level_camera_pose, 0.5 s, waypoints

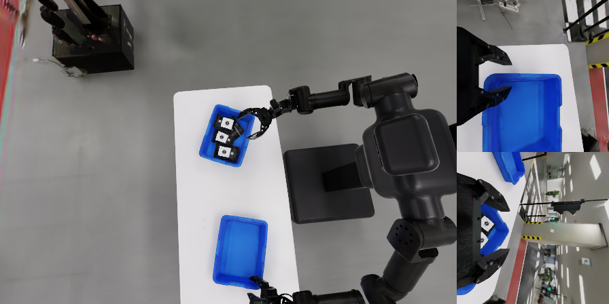R 50 1049 353, -89 16 -43, -45 -6 89, 98. L 105 1226 -377, -49 87 7, 15 1 99, 61. Camera 1282, 0 97 23, 100 0 0
R513762338411516457455494589098 L526807156451587507515501599061

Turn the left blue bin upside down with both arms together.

R512768323428535440433484572086 L524807162452587514529500596000
